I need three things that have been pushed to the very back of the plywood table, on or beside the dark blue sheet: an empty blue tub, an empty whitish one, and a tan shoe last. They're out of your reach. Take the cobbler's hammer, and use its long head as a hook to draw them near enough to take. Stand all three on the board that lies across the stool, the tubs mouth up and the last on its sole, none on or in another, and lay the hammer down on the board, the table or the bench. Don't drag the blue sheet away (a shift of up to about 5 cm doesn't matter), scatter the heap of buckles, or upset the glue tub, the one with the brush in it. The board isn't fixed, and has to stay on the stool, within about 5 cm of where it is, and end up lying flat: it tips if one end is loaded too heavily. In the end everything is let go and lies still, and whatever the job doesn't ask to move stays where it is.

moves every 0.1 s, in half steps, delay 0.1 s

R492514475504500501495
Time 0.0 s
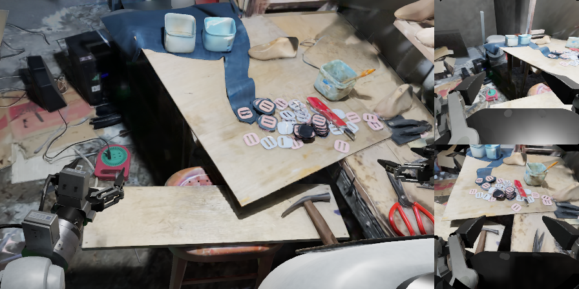C554 R614667369468560573592502539099e666620227 L452669357517527595598501482099e457639197

R487528449508502503495
R483540436505502503500e485460438
R481538436505500503493e488454445
R483538436507500503494
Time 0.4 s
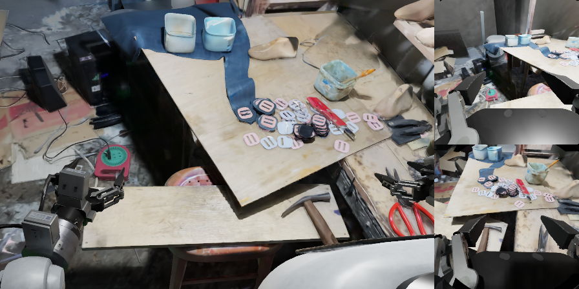C554 R612672361468555577592500539094e663616217 L452669357517527595598501482099e457639197

R483540436505502505500
R483540436505502503494
R483542436507502503495
R485542438505502503500
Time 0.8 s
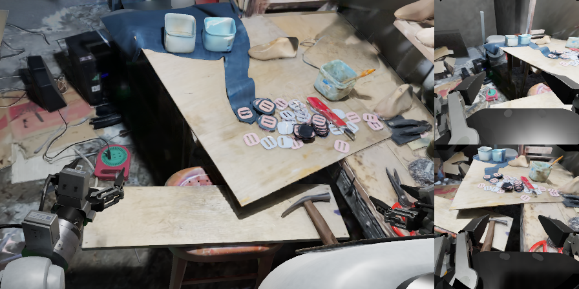C554 R608678349467549581592500538087e657610206 L452669357517527595598501482099e457639197

R487546439505502503494
R487546439507502503494
R489550441503504504500
R490552443503504504494
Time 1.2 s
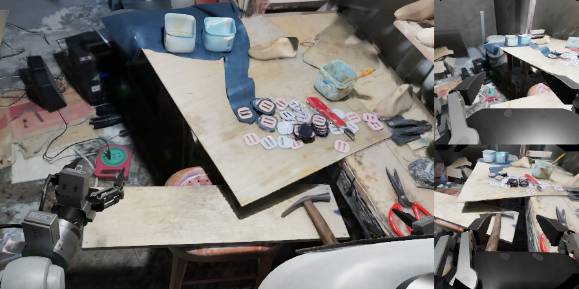C554 R605686337466543584593500537081e650607199 L452669357517527595598501482099e457639197

R488550443507502503495
R490554443505502503500
R490556445502502502495
R491556449504502501500
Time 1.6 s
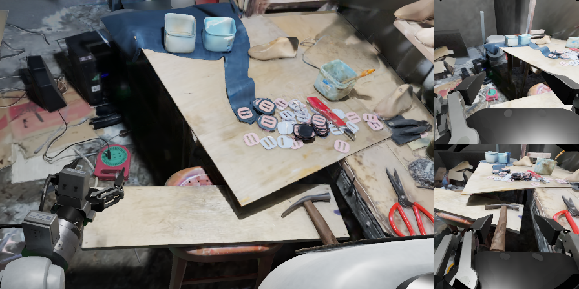C554 R602694327466538586593500536076e644607194 L452669357517527595598501482099e457639197

R491552455505502503500
R496536470
R497530476500502500500
R495524479504502501500
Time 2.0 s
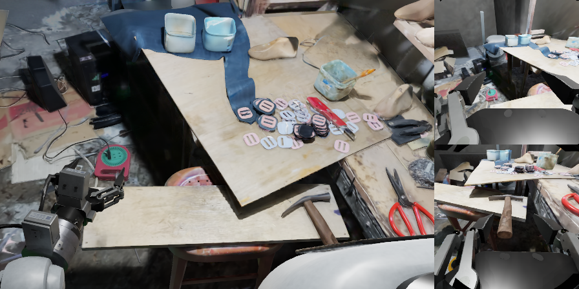C554 R601703319467535587593500536073e640610192 L452669357517527595598501482099e457639197

R495526477
R497524480
R496518486502500500500
R496514488
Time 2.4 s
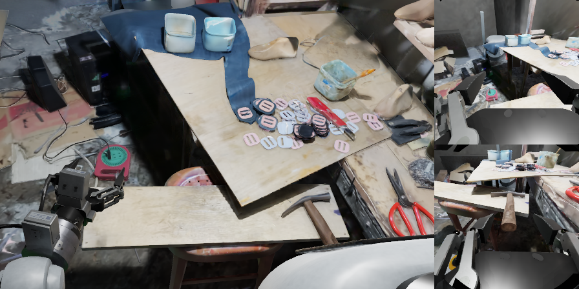C554 R599707315467534588594500535073e637611192 L452669357517527595598501482099e457639197

R499514490
R499512490502502502500
R499512490e483510496
R499514490
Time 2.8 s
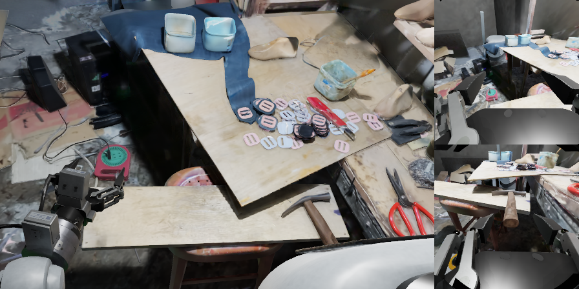C554 R599709313467532589594500535073e636613192 L452669357517527595598501482099e457639197

R499506496
hold
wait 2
R494516517505500503492
R486530532509500507492
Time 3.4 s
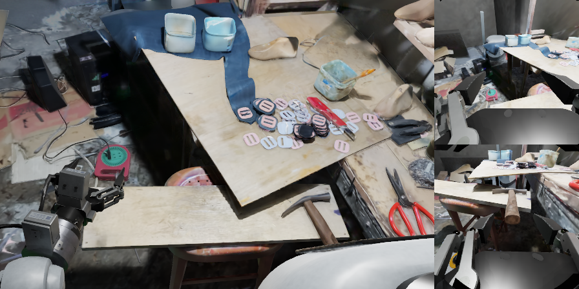C554 R599710312467531589594500534072e634615192 L452669357517527595598501482099e457639197

R483538535509502507491
R486536528507502505495
R490524518
R492516517501500504500
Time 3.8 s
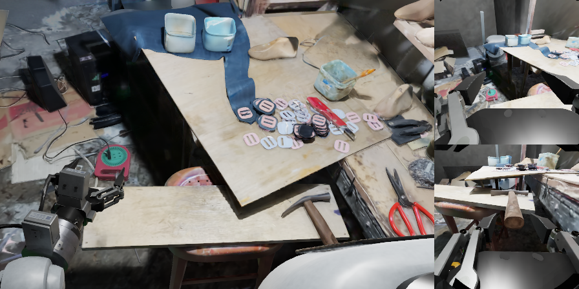C554 R596716319467524591594501534063e631625197 L452669357517527595598501482099e457639197

R490514518
R490512518502500502500
R495508509
R495508507500500502493
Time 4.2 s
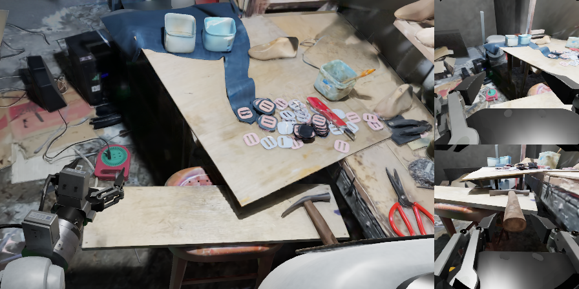C554 R595718322467523592594503534062e630629199 L452669357517527595598501482099e457639197

R495508509500500502493
R494506513502500502495
R494506513
R494508511
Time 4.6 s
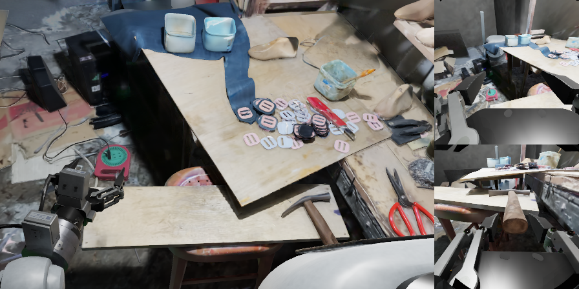C554 R594719325467522592594503533056e630631201 L452669357517527595598501482099e457639197

R495506505500500500460
R496504501500500500460e509500505
R498502500500500500460e511498505
R498502500500500500465
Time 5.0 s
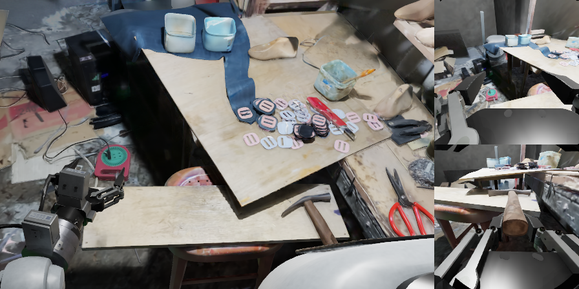C554 R593720326467521592594503533036e630632202 L452669357517527595598501482099e457639197

R500502500498500500465
R500500500498500500465
hold
hold
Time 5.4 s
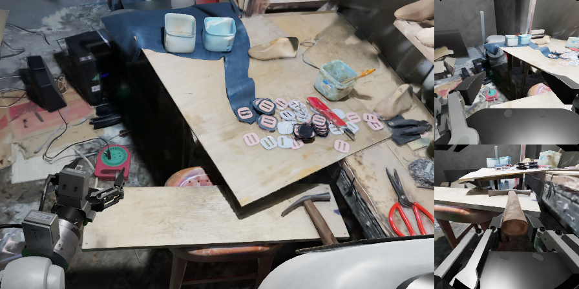C554 R593720326467521592594503533036e630632202 L452669357517527595598501482099e457639197

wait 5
R500480500506496485490
R503460504512492470490
R501448508514490468490
R502442514515490467490
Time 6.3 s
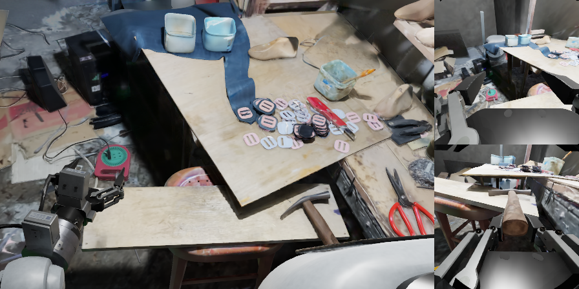C554 R593717325466523591592489538036e631629200 L452669357517527595598501482099e457639197

R500442516517490467490e525476492
R500446514517488467490e534476499
R491454509518486469490
R489458508516486469490
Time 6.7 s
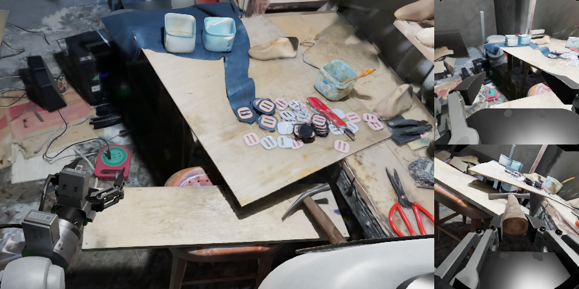C554 R593708326463523590582462543036e634624198 L452669357517527595598501482099e457639197

R493464509516488469490e520484499
R493464507517488467490e525484502
R488466504518488469490
R484468502518488469490
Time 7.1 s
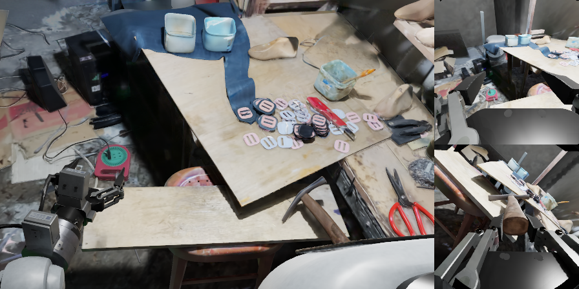C554 R591703326460523589565439545036e637621197 L452669357517527595598501482099e457639197

R486470504518488469490
R486470504518488469490e514488500
R486470502518488469490e516488502
R480470501518488469490
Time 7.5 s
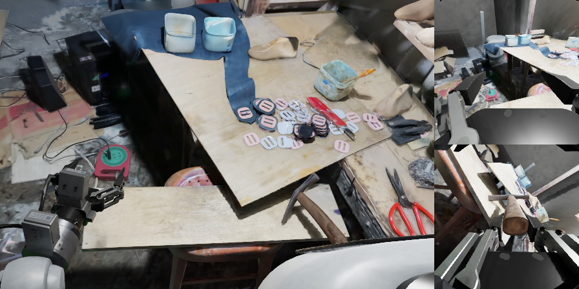C554 R588699325457524587543421543036e638618196 L452669357517527595598501482099e457639197

R478466499520488471490
R478462499520488471490
R476454499520490471490
R473444498520490471490
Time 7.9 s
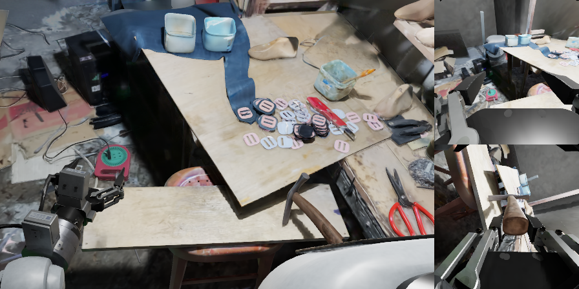C554 R584695324455524586518408536036e639615195 L452669357517527595598501482099e457639197

R474428500519492475490
R478418501515492480490
R480424503512494484490e517460493
R484426514510496488490
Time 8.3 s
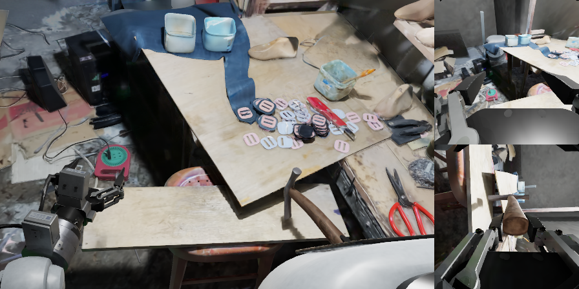C554 R580684322455525586499404527036e640608192 L452669357517527595598501482099e457639197

R477422524509496493490
R478416529509496495490
R476424542508496497490
R473434552506498499490
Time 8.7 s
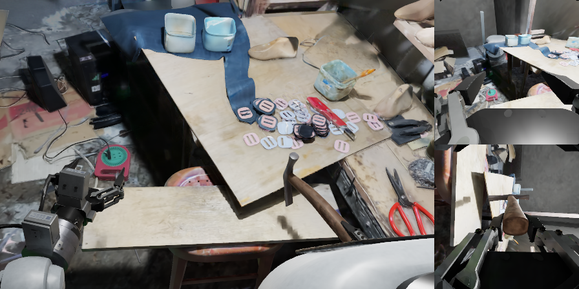C554 R576672325454525585492403524036e642604192 L452669357517527595598501482099e457639197

R474434558506498501490
R469448565506498501490e511556533
R466464570506498501490e506576544
R464470572506498501490
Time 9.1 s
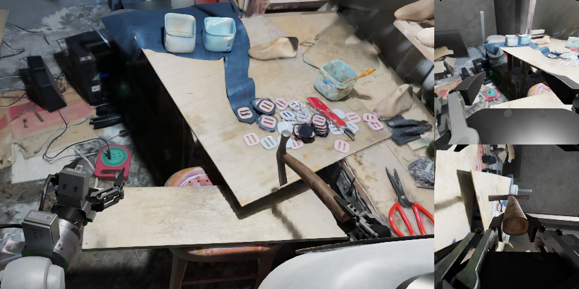C554 R571664336453525585490403523036e643612196 L452669357517527595598501482099e457639197

R475474548
R477476550505500503490
R470482561
R466476574
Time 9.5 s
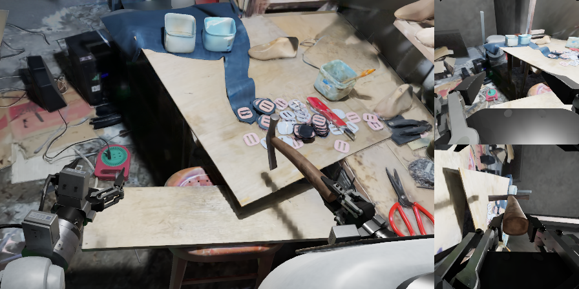C554 R565663347453525584490403523036e642625204 L452669357517527595598501482099e457639197

R475480552506500501490
R477482552e493550550
R470486561e489560564
R466478572
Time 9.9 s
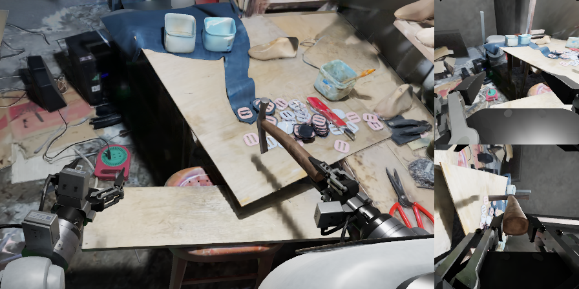C554 R560662358453525585490403522036e639637214 L452669357517527595598501482099e457639197

R475480550
R477482550
R470486561
R468480573504498501490
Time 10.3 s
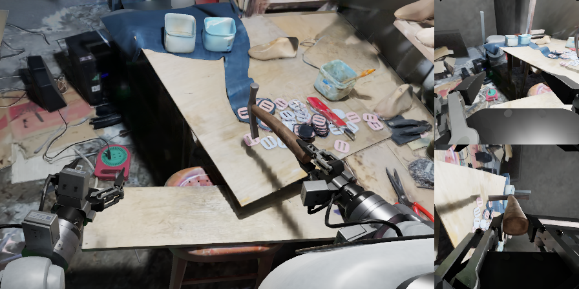C554 R555661368453525585490403522036e635647225 L452669357517527595598501482099e457639197

R477480552
R477482550
R470484561
R468478571e484530585
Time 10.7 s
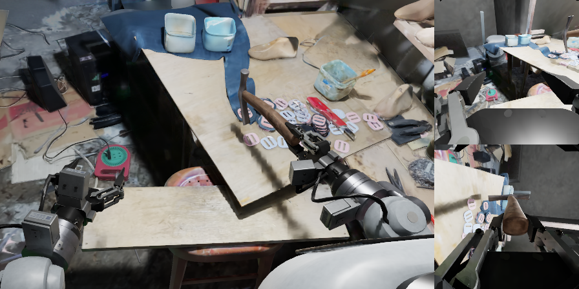C554 R550661379452525584489403522036e630655237 L452669357517527595598501482099e457639197

R477480550e499516565
R475484550
R470486561
R468478571
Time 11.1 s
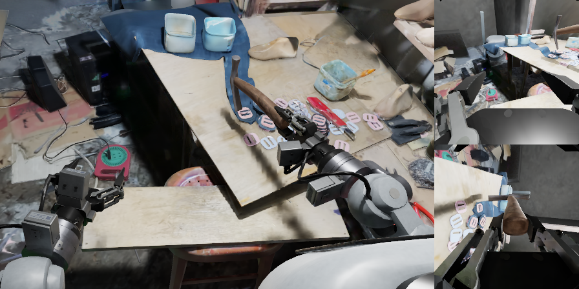C554 R545660390452524584489403522036e627659250 L452669357517527595598501482099e457639198

R477480550e497506563
R475484550e504502566 L501500522498502500492
R470484561504498499490 L500500542494504501492
R466480572 L502500554494504501494
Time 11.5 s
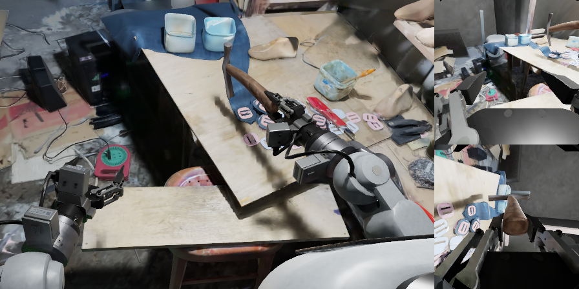C554 R539659401452524584489403522036e625661263 L452669360517529594598501482095e455640200

R477482550 L503502536
R477484550e497494561 L505502536496504501491
R470484561e497490575 L504506544494504501491
R468476571 L502500554494504501493
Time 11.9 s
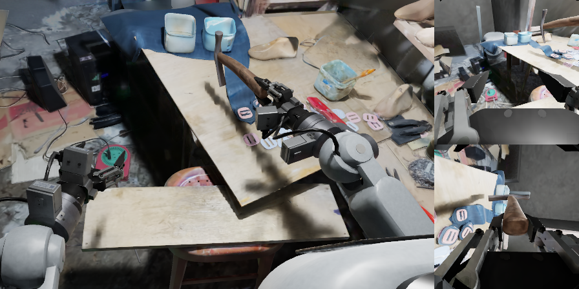C554 R534659411452525584489403522036e621661275 L452669368519532593598501480087e450643209

R477478550 L503504534494504501500
R475480550504498501490 L501500536496504501491
R470482561e492480570 L504506544494504501491
R466476574e490474582 L505502552494504501494
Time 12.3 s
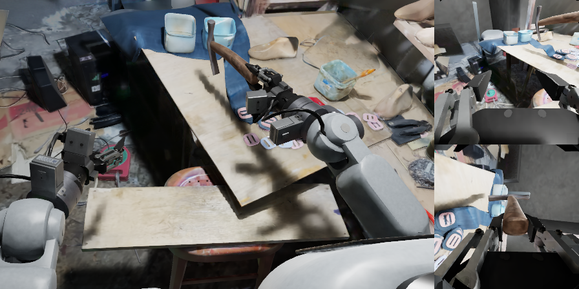C554 R529658422451524584489403522036e617659286 L452669377521535591597501477079e445645218

R477478552 L503504536
R477482550 L503504536496504501491
R468480561 L504508544492504501491
R466474572e481466576 L502502552494504501493
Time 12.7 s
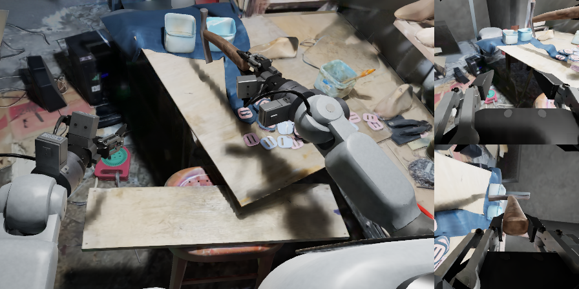C554 R524658433451524584488403521036e614656298 L452669386523538589597501475071e441647228

R477476552e501468561 L503502536e473490540
R479482552504498497490 L503506534494504501491e470484541
R472484561 L502508544492506503491
R466474572 L502502552494506501494
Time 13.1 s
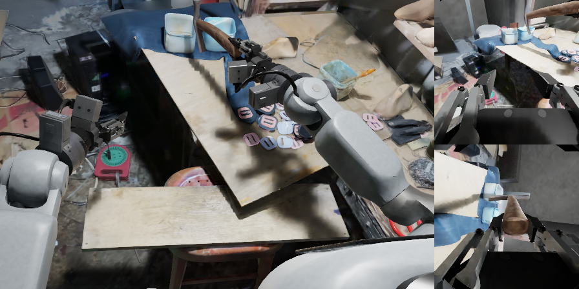C554 R519657444451525584488403521036e611650309 L453669394525542588596500473062e436646238

R475476550e487464552 L501506534
R477480550e490458554 L501506534494502501491
R473482563 L502508542492504501491e477480554
R468476569 L501502550494504503494e474476558
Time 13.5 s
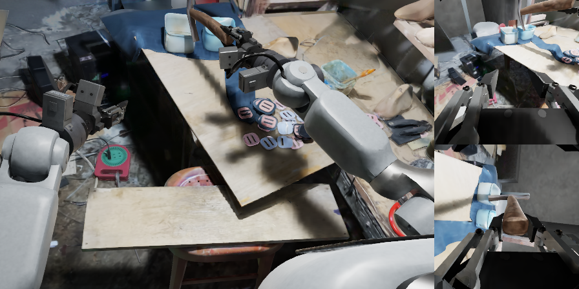C554 R513656454451525583488403521036e606643319 L453669403527545585595499470055e434645249

R475476550 L497506535494502503500
R482482543e484458541 L502508514
R482484541e488456540 L502506502
R483478539506498499490 L504506497e484484498
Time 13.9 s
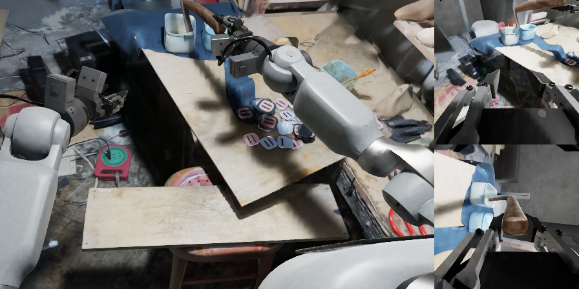C554 R509656464451524583489403522036e599636327 L452669409527547584595500469051e431642256

R484478531 L504504497e482480499
R485482524 L500504500
R487478522 L504504499
R489478520e495470523 L504504499
